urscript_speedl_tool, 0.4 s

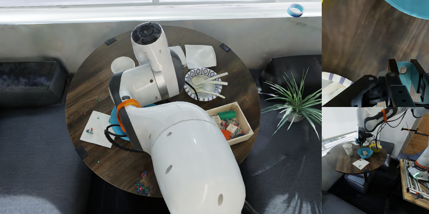R 2 713 448, 10 98 18, -88 1 48, 21. Camera 796, 0 89 46, 100 0 0

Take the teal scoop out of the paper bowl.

speedl(in_tool([0.013, 0.002, 0.049, 0.00, 0.02, 0.01]), a=5)
rq_move(255)
